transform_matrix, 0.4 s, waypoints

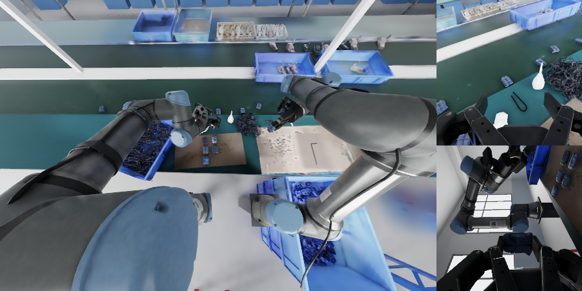R 383 -247 228, -56 83 0, -1 0 -100, 48. L 494 61 170, 75 -31 -58, -45 -89 -11, 87. Camera 71 1 759, 37 3 -93, 2 -100 -2
right matrix: 0.830 -0.006 -0.558 0.383 0.558 -0.004 0.830 -0.247 -0.007 -1.000 0.000 0.228; gripper: 0.048
left matrix: 0.482 -0.446 0.754 0.494 -0.342 -0.888 -0.306 0.061 0.807 -0.111 -0.581 0.170; gripper: 0.087

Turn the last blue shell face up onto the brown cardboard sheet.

right matrix: 0.829 -0.007 -0.559 0.383 0.559 -0.004 0.829 -0.247 -0.008 -1.000 0.000 0.228; gripper: 0.008
left matrix: 0.159 -0.662 0.733 0.442 -0.193 -0.749 -0.634 -0.108 0.968 -0.040 -0.246 0.198
